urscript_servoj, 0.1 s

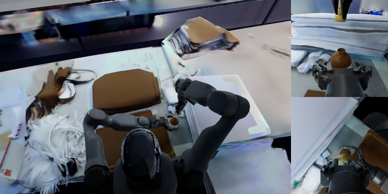R joints -89 -65 37 103 -71 45 30, 432 -289 216, 0 -1 -100, -64 76 -1, 29. L joints 158 79 -88 -88 -82 -6 -2, 423 -279 64, 15 -88 -46, -99 -17 0, 99. Camera -139 -14 1284, 56 -4 -83, -10 -99 -3
servoj([-1.5514, -1.1280, 0.6463, 1.7972, -1.2431, 0.7921, 0.5224]) # right
rq_move(183) # right
servoj([2.7545, 1.3747, -1.5391, -1.5349, -1.4293, -0.1069, -0.0288]) # left
rq_move(10) # left

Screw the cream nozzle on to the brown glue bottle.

rq_move(255) # right
servoj([2.7551, 1.3725, -1.5383, -1.5371, -1.4300, -0.1085, -0.0319]) # left
rq_move(110) # left
